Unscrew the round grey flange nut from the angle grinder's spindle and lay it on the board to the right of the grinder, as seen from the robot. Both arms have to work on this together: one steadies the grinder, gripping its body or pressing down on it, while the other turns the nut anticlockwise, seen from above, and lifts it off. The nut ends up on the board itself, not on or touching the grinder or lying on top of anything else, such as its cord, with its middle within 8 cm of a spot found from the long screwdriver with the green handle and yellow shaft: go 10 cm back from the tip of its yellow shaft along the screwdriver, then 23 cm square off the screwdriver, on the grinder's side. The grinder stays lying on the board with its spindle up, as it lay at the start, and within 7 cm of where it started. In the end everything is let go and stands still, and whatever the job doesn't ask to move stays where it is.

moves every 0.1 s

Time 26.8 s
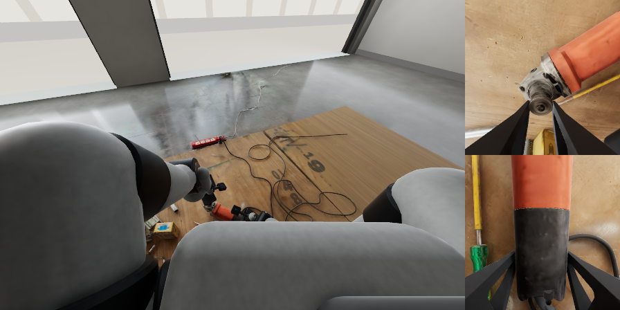C547 R515722326462591517543501590063e557607269 L468704347500600500554501416029e471578303

R501499501 L500499500500482500490
R501499501 L500499500500482500490
L500499500500484500490
L500498501501486500490
L500497501501488500490
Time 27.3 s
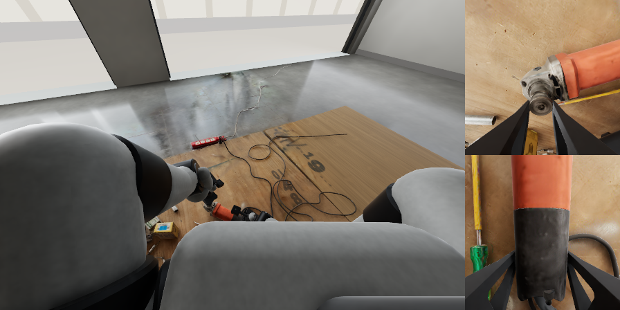C547 R515722326462591517543501590063e557607269 L468704347500600501574500433029e472579303

L500496501500491500490
L500494499500492500490
L500492500500493500490
L500493501500496501490
L500493501
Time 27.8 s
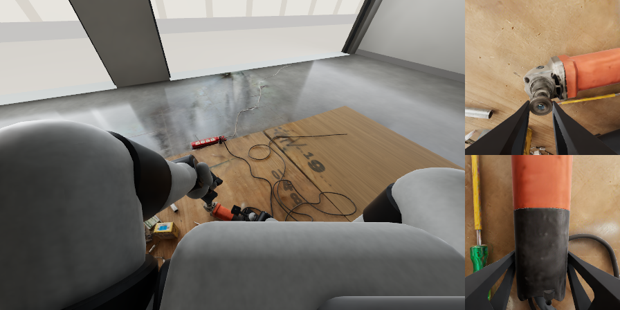C547 R515722326462591517543501590063e557607269 L468701347499600501580501439029e471576304

L500493499
L500491500
L499490502
L499492503
L498496503
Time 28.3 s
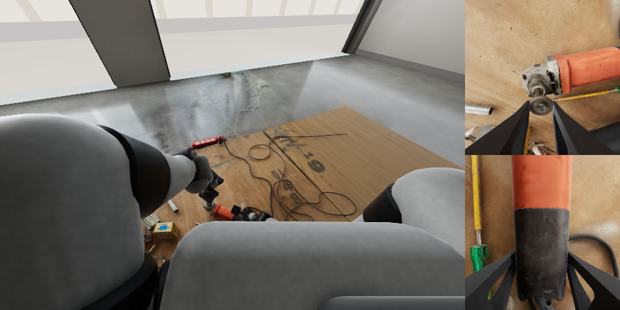C547 R515722326462591517543501590063e557607269 L469698347499600500580501439029e471572306

L498498502
hold
hold
hold
hold
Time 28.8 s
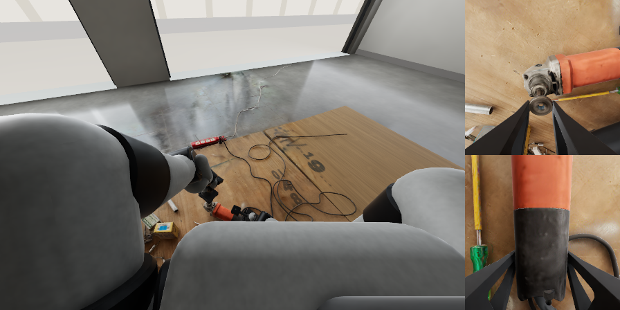C547 R515722326462591517543501590063e557607269 L469698347499600500580501440029e471572307

hold
hold
hold
R500499501500500500528 L502496501
R500499501500500500528 L503493502
R501496499500500500524 L509490508501499499490
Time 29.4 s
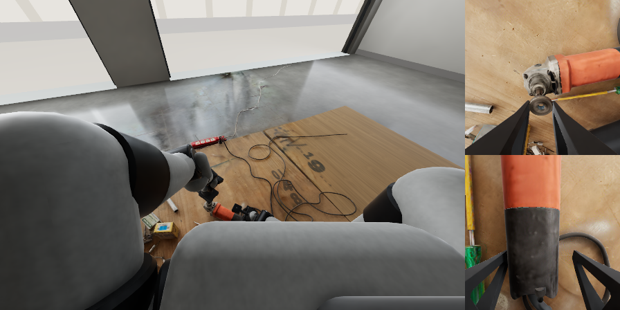C547 R516721329463591519544499590087e558607269 L469697347500600501581501441029e471571307

R498496492498498501506 L515489513501498499490
R504488488 L521493516502494499490
R509481485 L528497518504490498490
R513476483 L530505517505488498490
R517477477496499499500 L532513512503487498490
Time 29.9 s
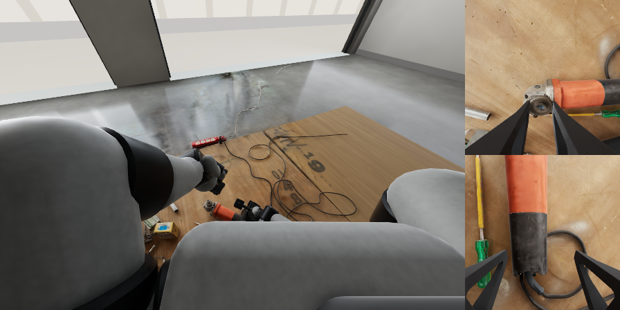C547 R518710330462590521544497590090e568607263 L477694357501600508588504452029e476574306

R512487479496499500500 L524512504501491498490
R509489481497499500500 L526517501502492497490
R508484480496499500500 L525522508503489497490
R505492483497498501500 L518519508503491498490
R507503483496498500500 L521528499503491496490
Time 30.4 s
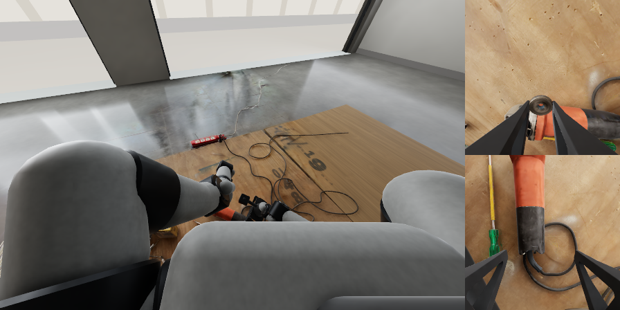C547 R524692327463590522544497590090e584602256 L489695364502599517595503470029e487587296

R503508483496498500500 L512522499500493498490
R499504487497498501500 L511525503503492498490e499526501
R501506487496499500500 L509517506502494499490e497520504
R500507488497499500500 L505512504
R499507489497499501500 L503520505502494500490
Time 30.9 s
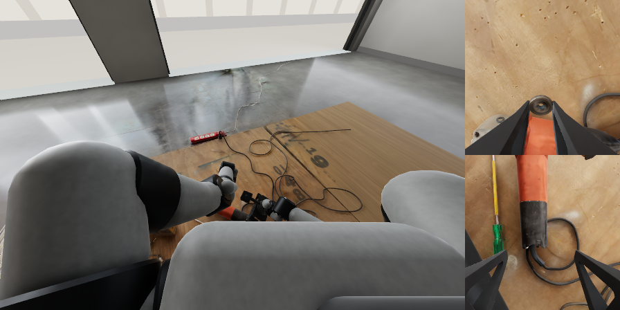C547 R525682325463591521544497590090e590599255 L493695365503598520598500481029e488587296

R499505489497499501500 L506526505505490499490
R499508490497498500500 L505522503502494499490
R499510489497498500500 L507521500499496499490
R498509489497499501500 L506519502500496499490
R498509491497499501500 L505519503
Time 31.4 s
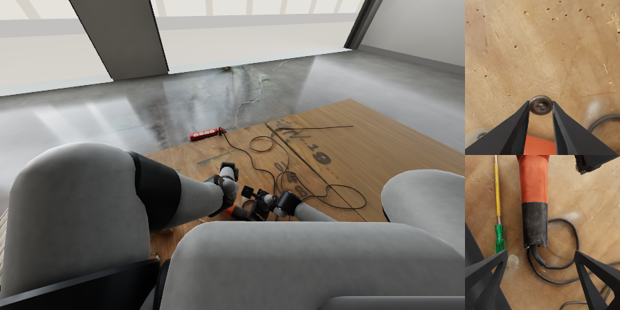C547 R525671325463590521544497590090e594596255 L494694366502597524600500491029e489587296

R499511491496499500500 L503518501
R499509492497499500500 L502516500500499499490
R499504493 L503513500
R498500495 L502508501
R499499496 L502507501
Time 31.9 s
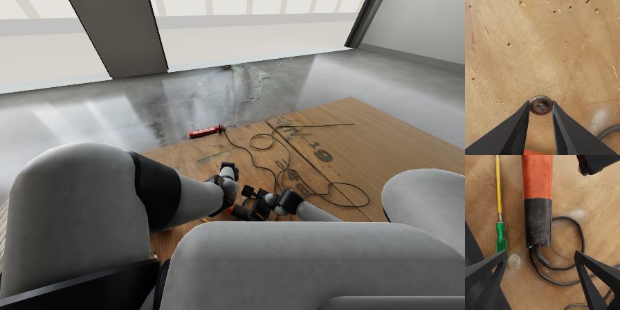C547 R525668323463591519543499590090e596594255 L495693366503597524600499492029e489587296

R499498498 L501507501
L502508501
L502509501
L502506501
L501503500
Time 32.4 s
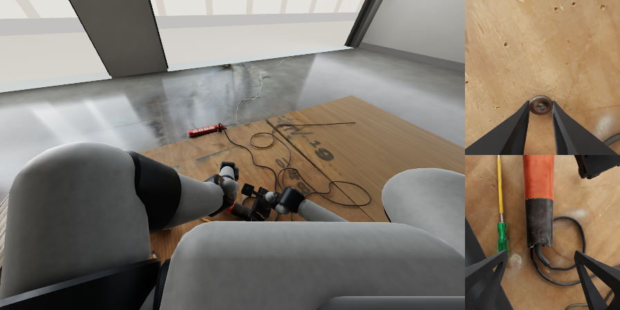C547 R525665323463591518543500590090e597593256 L495693367502597525600499493029e489586296

hold
R500497500
R500498500 L501501499
L501501499
hold
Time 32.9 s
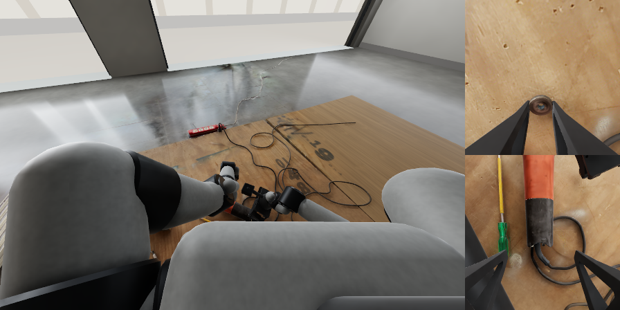C547 R525664322463591518543500590090e597593256 L495693367502597525600499492029e490587296

hold
L500500499500500500536
L501499499500499500536
L501495499501500500531e518520477
L501490499501500500510e521525470
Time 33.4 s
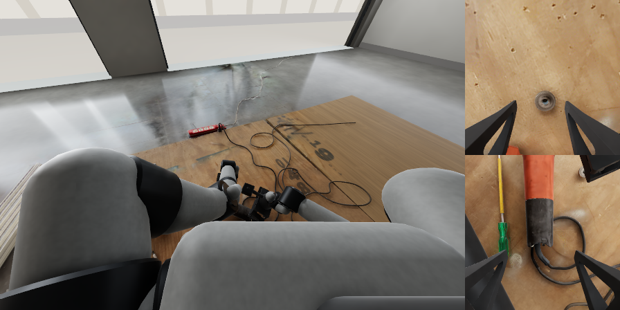C547 R525664322463591518543500590090e597593256 L494691368501597526600501493063e492589293

L506482494501500499500
L506474493501500499500
L504465496503500499500
L502463496503500499500e498518476
L501480497e494512487
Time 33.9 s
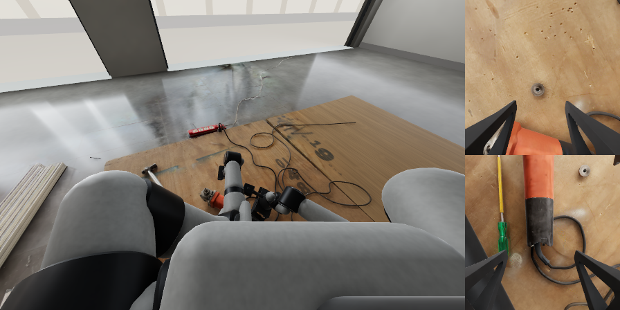C547 R525664322463591518543500590090e597593256 L497673369503595531600499493064e498599278

L497500495
L498506494
L500503497
hold
hold
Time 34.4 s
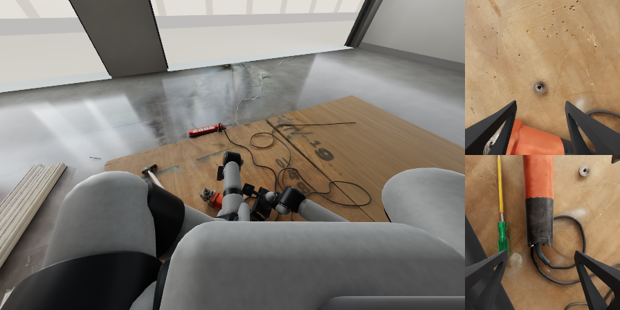C547 R525664322463591518543500590090e597593256 L496674367503595531600500493064e497600277

hold
hold
hold
hold
hold
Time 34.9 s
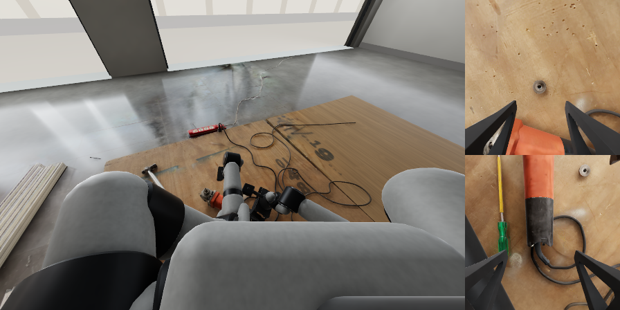C547 R525664322463591518543500590090e597593256 L496674367503595530600500493064e497600277

hold
hold
hold
hold
hold
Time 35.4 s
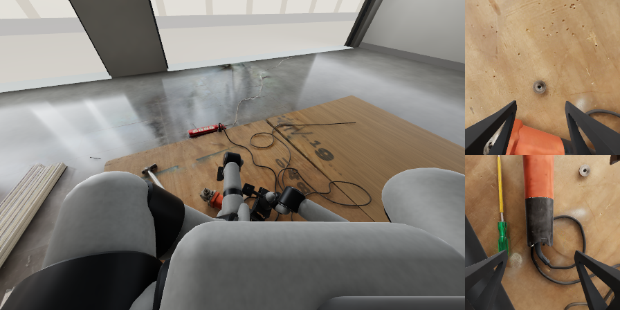C547 R525664322463591518543500590090e597593256 L496674367503595530600500493064e497600277

hold
hold
hold
hold
hold
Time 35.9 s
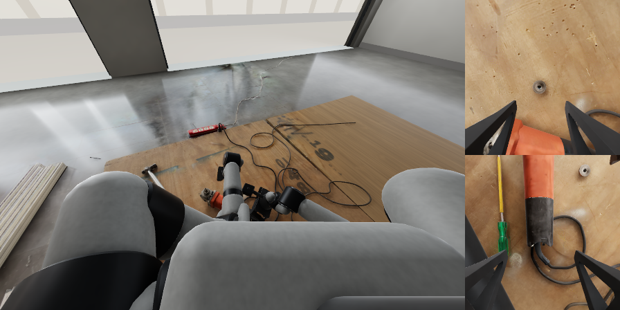C547 R525664322463591518543500590090e597593256 L496674367503595530600499493064e497600277

done
